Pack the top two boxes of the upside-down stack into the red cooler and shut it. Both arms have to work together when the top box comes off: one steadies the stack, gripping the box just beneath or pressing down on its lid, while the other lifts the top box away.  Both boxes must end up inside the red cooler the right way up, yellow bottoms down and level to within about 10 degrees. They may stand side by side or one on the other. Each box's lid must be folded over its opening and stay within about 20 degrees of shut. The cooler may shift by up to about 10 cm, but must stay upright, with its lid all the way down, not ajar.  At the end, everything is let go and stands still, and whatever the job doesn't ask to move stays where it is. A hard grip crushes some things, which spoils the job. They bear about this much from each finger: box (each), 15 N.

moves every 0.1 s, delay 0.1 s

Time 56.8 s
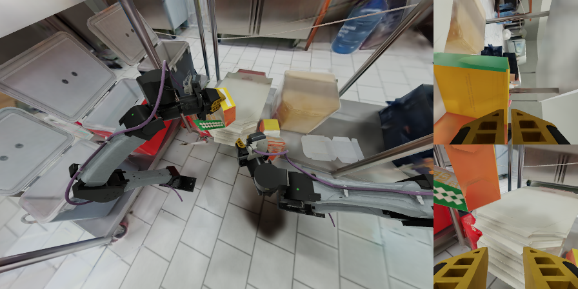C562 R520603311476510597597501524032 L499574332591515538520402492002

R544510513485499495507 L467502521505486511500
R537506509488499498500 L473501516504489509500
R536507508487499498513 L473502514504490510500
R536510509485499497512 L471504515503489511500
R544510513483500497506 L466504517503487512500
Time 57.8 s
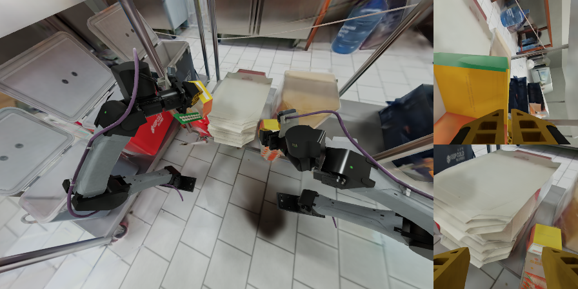C562 R550605325485541590599501516060 L477574343572528564543410491002

R528521516477497499509 L456507513501485518500
R519522513479496499505 L462509511500487516500
R517524513478496500508 L460511512499487517500
R517523514477497501508 L457513514498486518500
R515517513481498502500 L463512512498488516500
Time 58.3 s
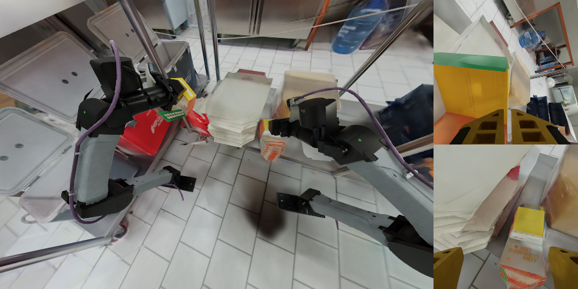C562 R561612335490563577599503511076 L461573347554536576559419497002

R516519514480499502507 L463511512498488517500
R516521514479499502507 L461512513497487518500
R515517512482500502500 L464510512497488516500
R515522513481500502506 L463510513497487516500
R514525512479501502506 L461513514495485516500
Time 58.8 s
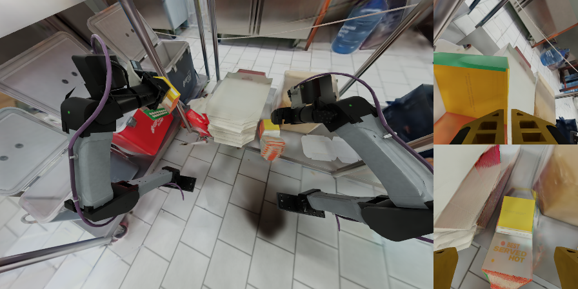C562 R568620345493579561600504506085 L447573349535541584571430505002

R513521512482501503500 L465511513495486514500
R511527512481502502500 L465509512494486514500
R508531510480502502500 L465509512494486514500
R507529512481502502500 L464509511494485513500
R505535512481503502505 L465510511493485512500
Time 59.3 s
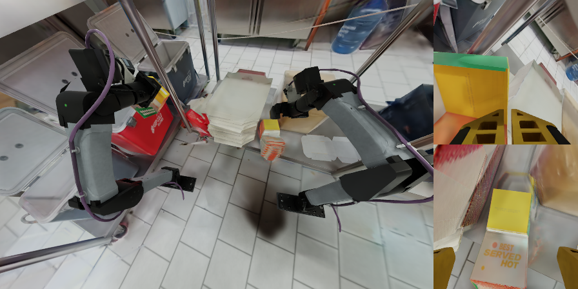C562 R572630355495590543600505502088 L435574354513548587579442520002

R502538509481504502505 L466510510492485512500
R499539509482504502500 L466509511492485512500
R499530504486504503500 L473508507493488509500
R499530504486505503500 L472508506493487509500
R498531505486505503500 L471508506492486509500
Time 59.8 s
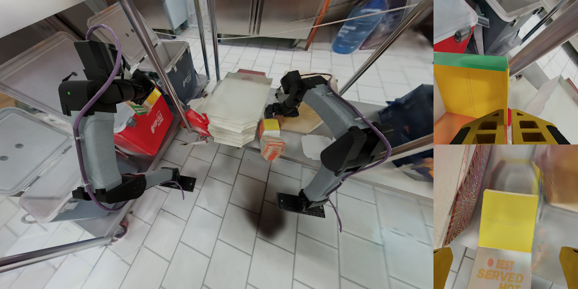C562 R571644362496596527600504500092 L425576358495553585580452535002

R496536511484506502500 L467509508491484510500
R498532504485506502500 L473509507492487508500
R497522499490505503500 L468511507490484509500
R497508491493504503500 L463510508489480511500
R497499491496503503500 L456510511487476513500
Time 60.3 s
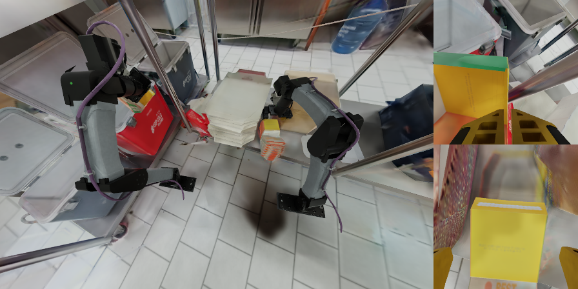C562 R571654367498599517600503495092 L416577361477557579578462550002

R498499491496503503500 L454512511485474513500
R498500491496502503500 L452513508485473512500
R498500491496502503500 L452513505485472512500
R498500491496502503500 L464512499488479509500
R499500493497501502500 L467511498490480509500
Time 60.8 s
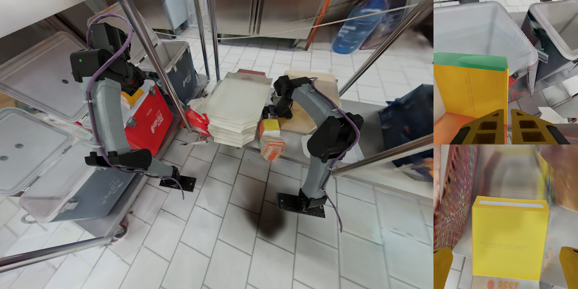C562 R571654366496599515600505494092 L402578368450561562566480573002

R500499495 L469510497492481509500
R501499497 L467508499493480509500
R502499499 L474508500494484507500
R502499500 L477508499494486506500
R502499500 L479507498494487506500
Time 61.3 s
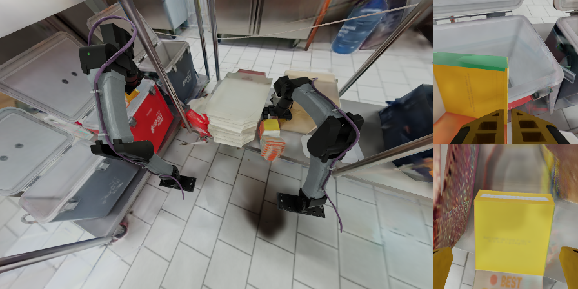C562 R570654365495599513600506493092 L395580369437559552556487582002

L479507498494487506500
L480508499494487506500
L481509499494488505500
L481508498494488505500
L481507497494488505500
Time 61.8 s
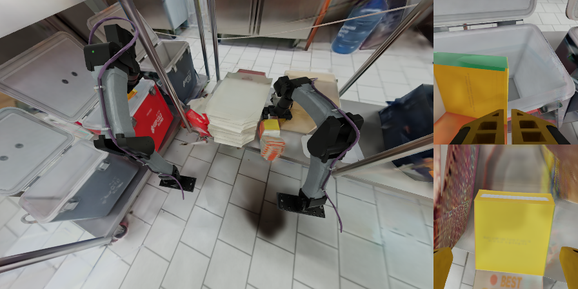C562 R570654365495599513600506493092 L391580370430556545549490587002

L484508497494490504500
L487508496494492503500
L489508495494493503500
L490508495494494502500
L491508495494494502500
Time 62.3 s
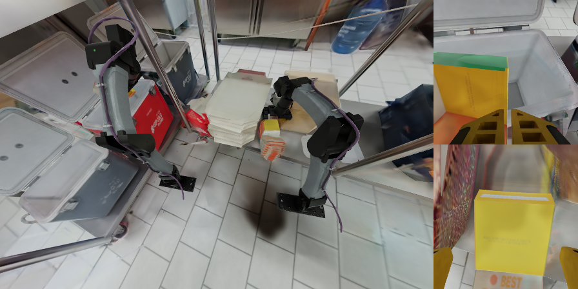C562 R570654365495599513600506493092 L389579370428555542545492589002

L491508496494494502500
L493508497495495502500
L496506497497497501500
L498502497
L499501498
